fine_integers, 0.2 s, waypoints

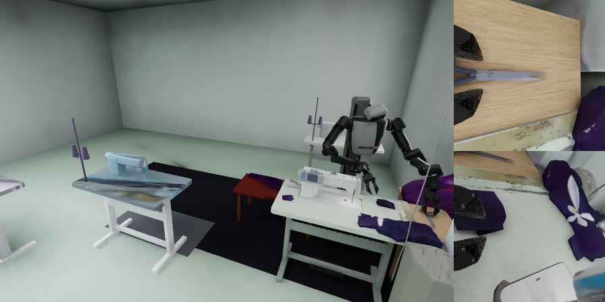R 432 -50 67, 75 10 -65, -38 -74 -56, 28. L 633 261 19, 55 -21 -81, -37 -93 0, 42. Camera 2268 -1111 1077, -94 -7 -34, -8 100 0
43248,-4987,6748,-24015,8580,-10421,2764,63262,26107,1934,28331,-5375,9254,4233

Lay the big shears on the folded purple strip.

39497,-7687,9008,-24006,8553,-10372,2818,63322,26037,1829,28342,-5365,9254,4282
